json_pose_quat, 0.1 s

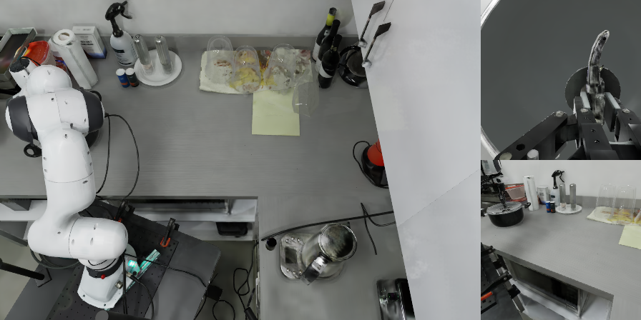R 420 475 110, 0 0 -100, 37 93 0, 18. Camera -71 -490 1360, 42 16 -89, 36 -93 0
{"arm": {"position": [0.420, 0.475, 0.110], "rotation": [0.000, -0.186, -0.983, 0.001], "gripper": 0.018}}

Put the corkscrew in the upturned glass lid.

{"arm": {"position": [0.421, 0.475, 0.111], "rotation": [-0.001, -0.186, -0.983, 0.001], "gripper": 0.000}}
